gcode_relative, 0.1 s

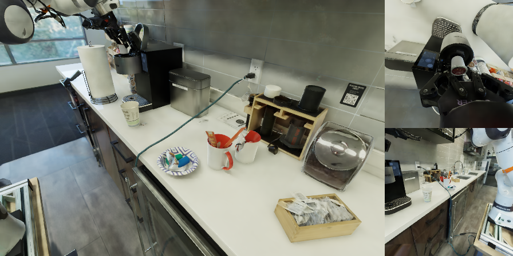R 648 503 346, 44 14 -89, -32 95 -1, 49. Camera 256 -573 510, 54 66 -53, 78 -62 2

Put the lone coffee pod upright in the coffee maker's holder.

G91 G1 X0.1 Y-0.1 Z-2.7 A0.0 B0.0 C0.0 S29.6
